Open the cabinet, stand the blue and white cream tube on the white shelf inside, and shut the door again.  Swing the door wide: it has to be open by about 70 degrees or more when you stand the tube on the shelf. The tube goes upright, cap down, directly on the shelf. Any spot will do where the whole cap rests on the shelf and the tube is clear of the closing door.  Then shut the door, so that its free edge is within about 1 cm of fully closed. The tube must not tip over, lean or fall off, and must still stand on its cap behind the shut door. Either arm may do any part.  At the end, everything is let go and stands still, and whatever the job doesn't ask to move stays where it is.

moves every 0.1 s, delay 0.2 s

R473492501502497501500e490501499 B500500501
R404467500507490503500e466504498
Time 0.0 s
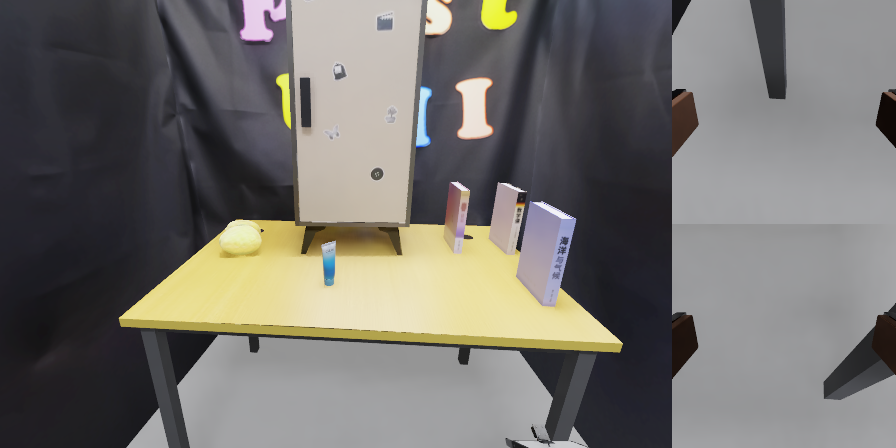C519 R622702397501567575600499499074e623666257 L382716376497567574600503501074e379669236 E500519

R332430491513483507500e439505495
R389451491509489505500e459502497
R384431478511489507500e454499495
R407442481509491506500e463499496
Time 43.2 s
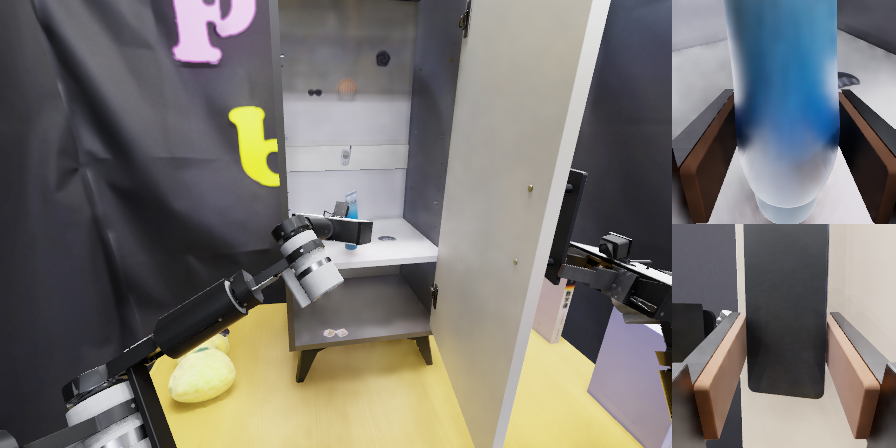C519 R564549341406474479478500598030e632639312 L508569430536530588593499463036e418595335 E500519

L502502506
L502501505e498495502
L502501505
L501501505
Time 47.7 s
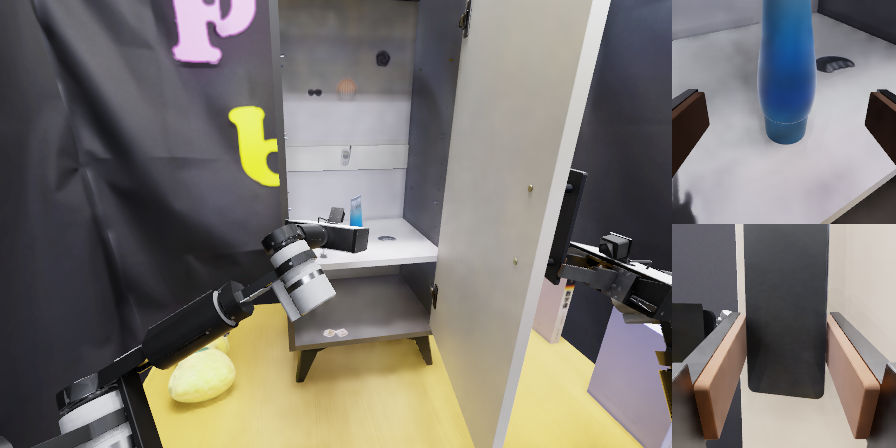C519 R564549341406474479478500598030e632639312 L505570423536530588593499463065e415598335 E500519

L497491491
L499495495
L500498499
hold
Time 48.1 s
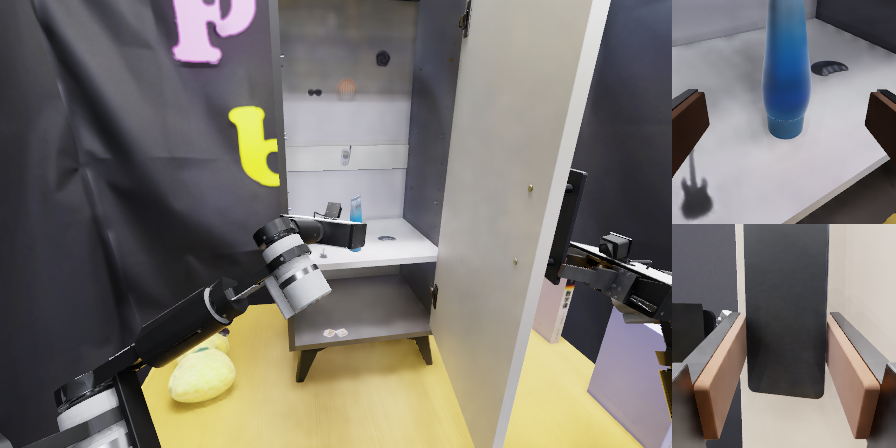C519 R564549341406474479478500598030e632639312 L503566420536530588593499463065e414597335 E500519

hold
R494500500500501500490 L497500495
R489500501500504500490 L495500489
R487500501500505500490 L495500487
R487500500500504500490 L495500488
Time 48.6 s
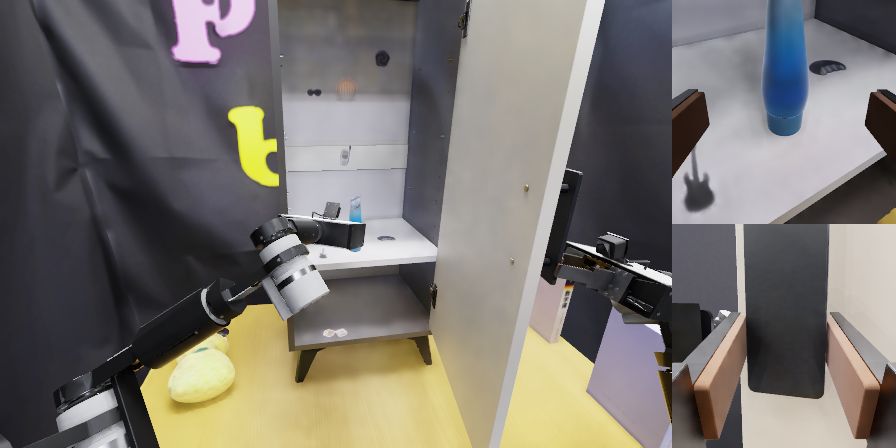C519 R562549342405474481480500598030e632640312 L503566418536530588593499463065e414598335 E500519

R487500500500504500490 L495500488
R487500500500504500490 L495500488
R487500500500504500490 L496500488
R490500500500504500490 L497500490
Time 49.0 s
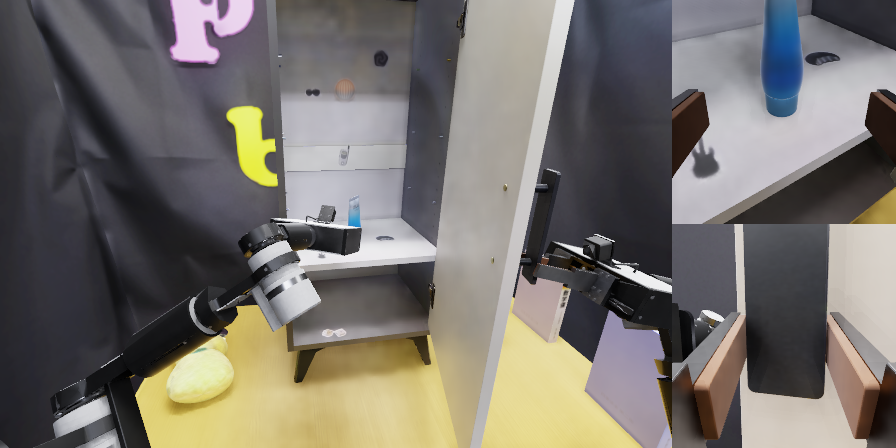C519 R556549342404474488487500599030e630642311 L500566412536530588593500463065e412600335 E500519

R490500501500504500490 L495500491500501500500
R488500502500504500490 L493500489
R487500502500504500490 L493499489500502500500e498509498
R487500502500504500490 L493499489e498509498
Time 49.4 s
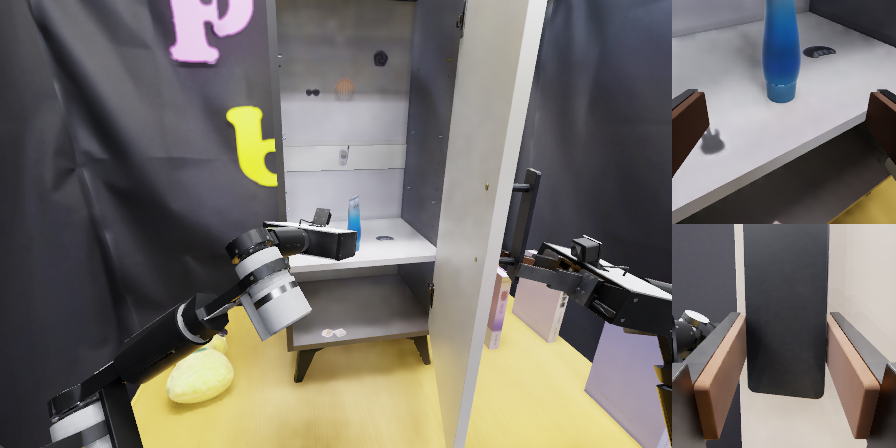C519 R551549342404474494494500600030e629643310 L498566407536530588592500462065e411602335 E500519

R487500502500505500490 L493500489
R487500503500505500490e490503499 L493500489500502500500
R487500503500504500490e489503500 L493500489
R490500502500503500490 L494500492
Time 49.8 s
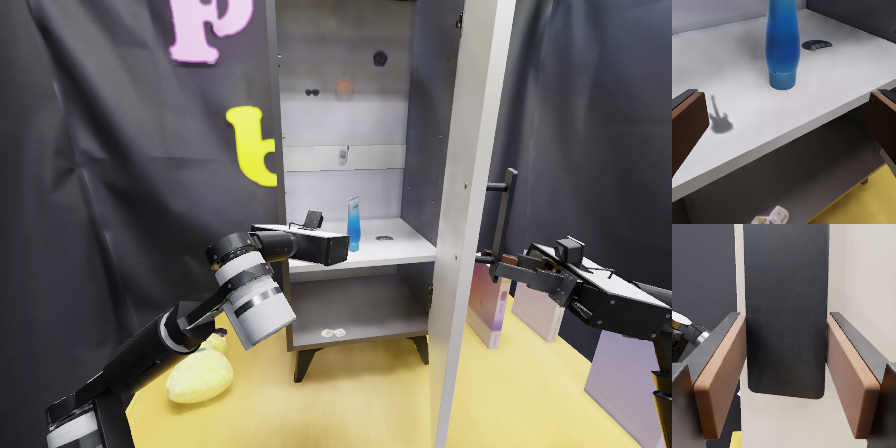C519 R545549343403474501501500600030e627645309 L495566402538530587592500460065e409605334 E500519

R491500503500504500490 L494499494500503500500
R488500504500505500490 L491498495500505500500
R487500504500505500490 L489498496500504500500
R488500505500505500490 L490498496500504500500
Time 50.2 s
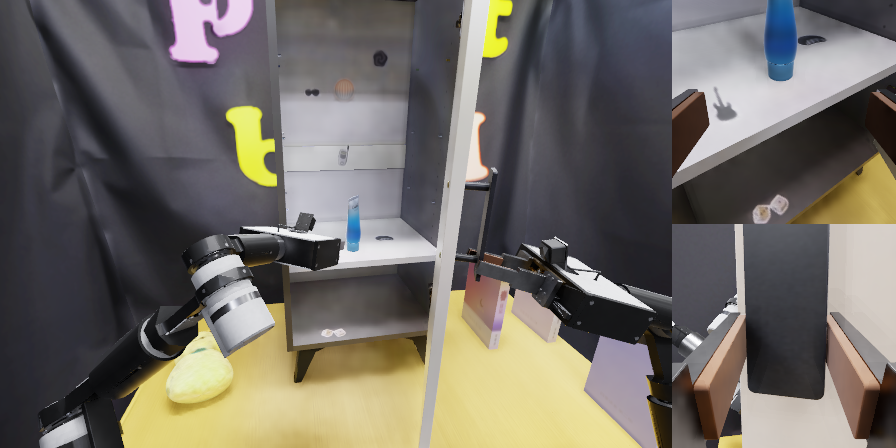C519 R540549344404474506507500600030e624646309 L492566399542530586590499456065e406607334 E500519

R488500505500505500490 L490498496500505500500
R487500505500505500490 L489498496500504500500
R487500505500505500490 L489498496500504500500
R492500503 L493499497500503500500
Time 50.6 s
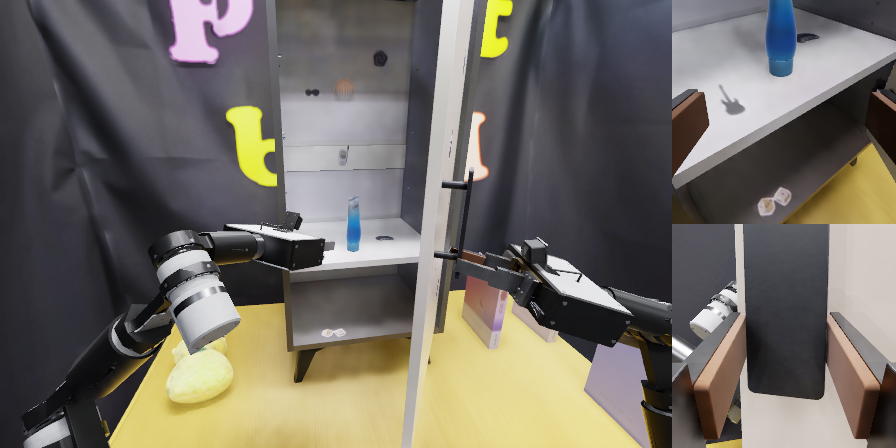C519 R534549346404474514514500599030e622647309 L487565397548530582587499450065e399608335 E500519

R493500504500503500490 L493499499500503501500
R489500506500504500490 L492498499501504501500
R488500506500505500490 L491498499501504500500
R488500506500505500490 L491499498500505500500
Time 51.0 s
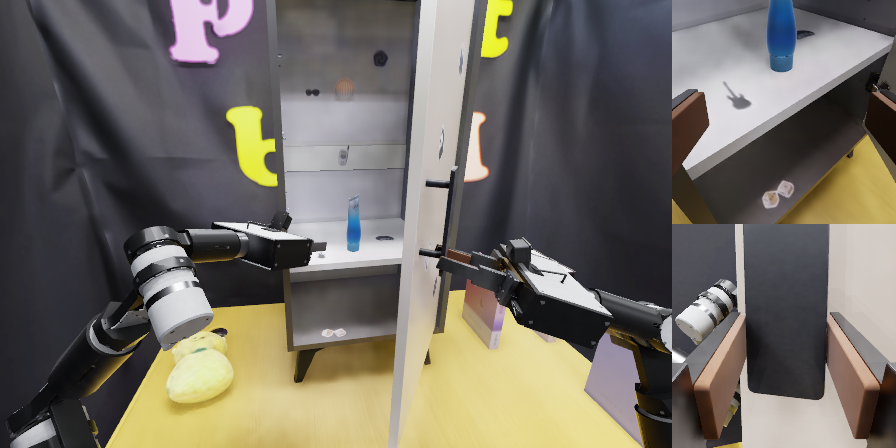C519 R530549348405474519520500598030e619647309 L484564396552531580584500445065e394609335 E500519

R488500506500505500490 L490498499500505500500
R488500506500505500490 L490498499500504500500
R488500506500504500490e486500501 L490498499500504500500
R492500504500503500490e488500501 L494498499e497504498
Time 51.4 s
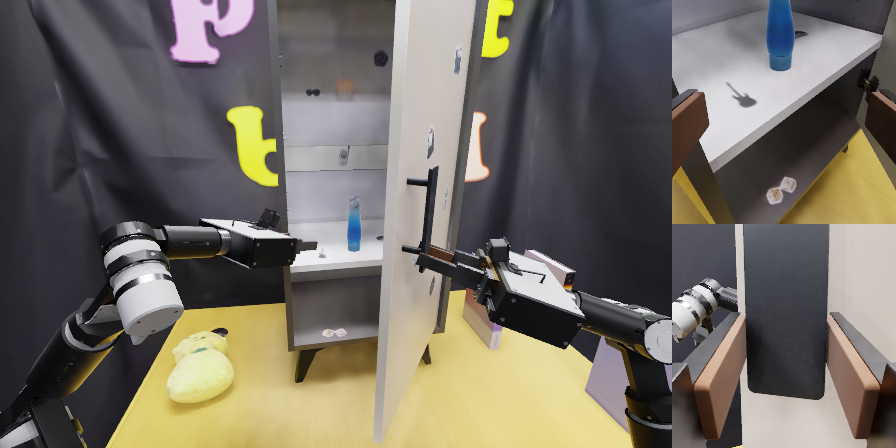C519 R524549350407474526527500596030e616647309 L480563395558530576579500439065e388610335 E500519

R492500505500503500490 L494499499500503500500e498504498
R490500507500504500490 L492499498500505500500
R489500508500505500490 L490498499500504500500
R489500508500505500490 L490498499500504500500
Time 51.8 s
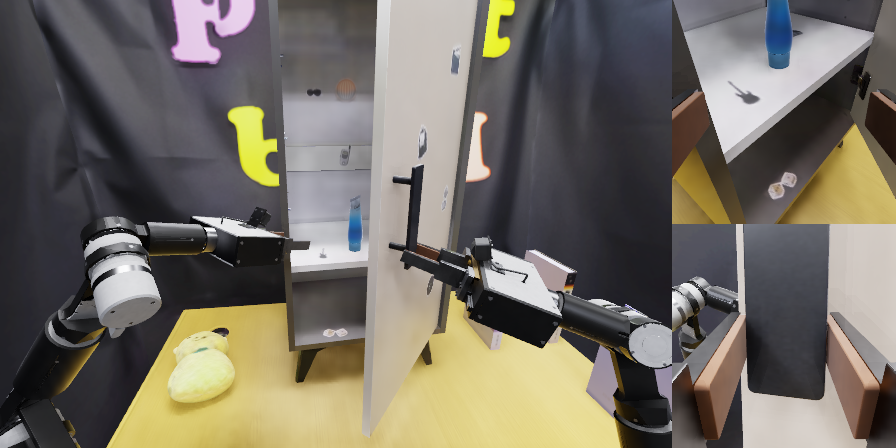C519 R520549353409474531533500595030e611647309 L477563394563530572575500434065e385611334 E500519

R489500508500505500490 L490498499500505500500
R489500508500505500490 L491498499500504500500
R489500507500505499490 L491498499500504500500
R492500505500503499490 L494498499500503500500
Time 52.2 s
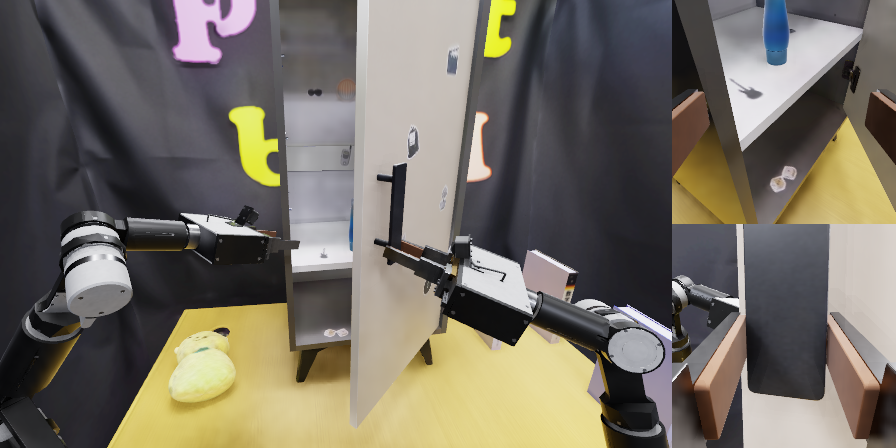C519 R515549356412474538540500592030e607647309 L473562393568530567571500429065e379611334 E500519

R493499506500503500490 L493498500500503500500e497502499
R490500508500504500490e483501497 L491498499500504500500e494502498
R490500508500505500490e481501497 L491498499500504500500
R490499509500505500490 L491498498500505500500
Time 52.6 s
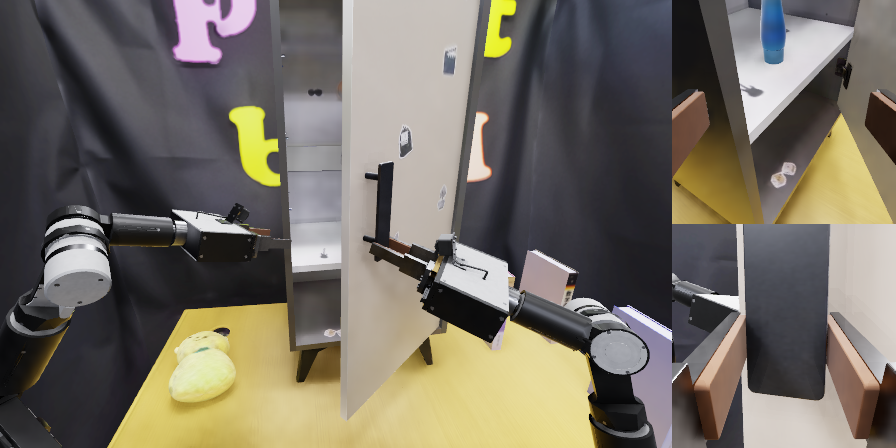C519 R511549359414474544545500589030e602647310 L470561393571530563566500425065e375611333 E500519

R490500509500504500490 L490498499500505500500
R490500509500505500490 L490498499500504500500
R490500509500505500490 L490498499500504500500
R493500505 L494498500
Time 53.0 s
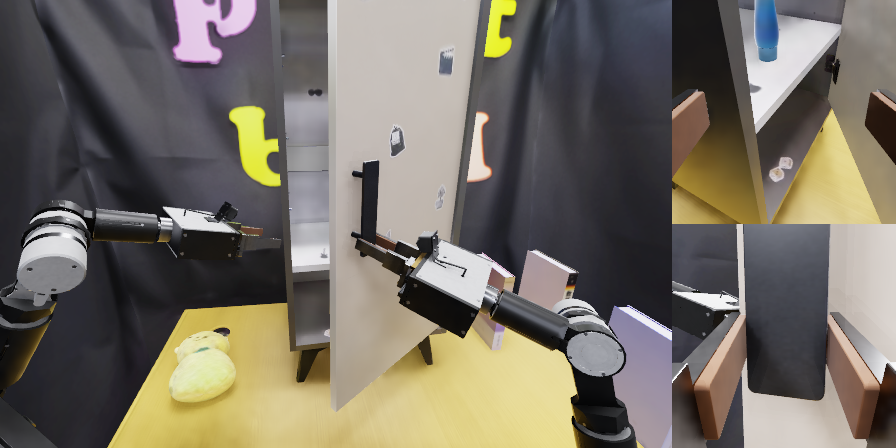C519 R507549363417474550552500586030e595647309 L466560392576530558561500420065e370611333 E500519

R493500506500503500490 L494498499500503500500
R491500509500505500490 L492498498500505500500
R491500510500504500490 L490498499500504500500e495500499
R491500510500504500490 L490498499500504500500e496500499
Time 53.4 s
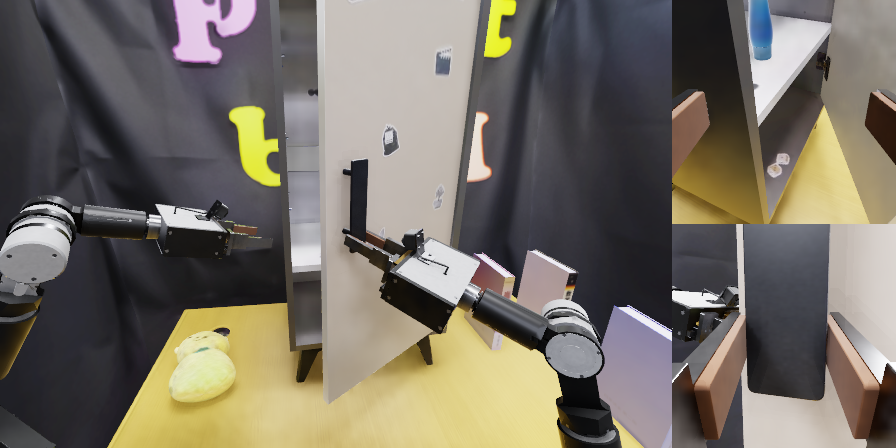C519 R503549366421474555557500582030e590647308 L462560391579530553556500417065e366610332 E500519

R491500510500505500490 L491498499500504500500
R491500510500505500490 L491498499500504500500
R491500510500505500490 L491498499500505500500
R494500506e498497503 L493498499500503500500
